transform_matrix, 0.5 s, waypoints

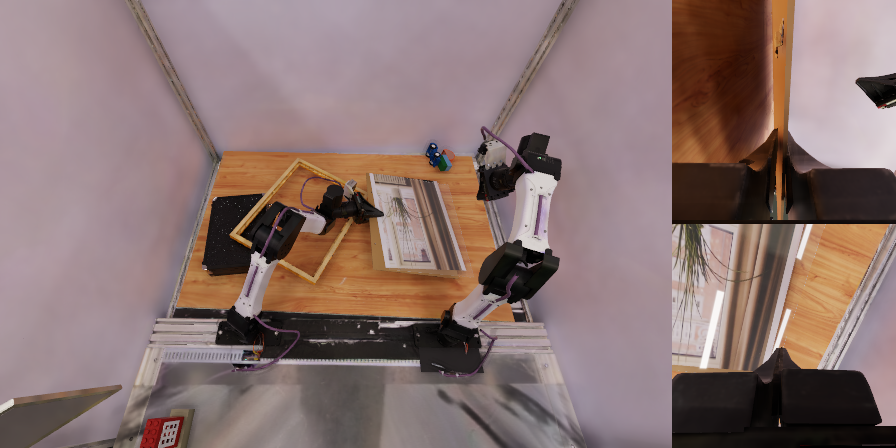R 364 -400 238, 53 20 -83, 33 -94 -1, 0. L 397 -117 83, 27 -94 -20, 4 -19 98, 6. Camera -167 14 959, 51 2 -86, 1 -100 -2
right matrix: 0.782 0.335 0.526 0.364 0.272 -0.942 0.196 -0.400 0.561 -0.010 -0.827 0.238; gripper: 0.000
left matrix: 0.962 0.044 0.269 0.397 0.272 -0.194 -0.943 -0.117 0.011 0.980 -0.198 0.083; gripper: 0.006

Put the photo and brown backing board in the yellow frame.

right matrix: 0.781 0.335 0.527 0.364 0.272 -0.942 0.196 -0.400 0.562 -0.010 -0.827 0.239
left matrix: 0.965 0.025 0.259 0.392 0.257 -0.264 -0.930 -0.047 0.045 0.964 -0.262 0.108; gripper: 0.000
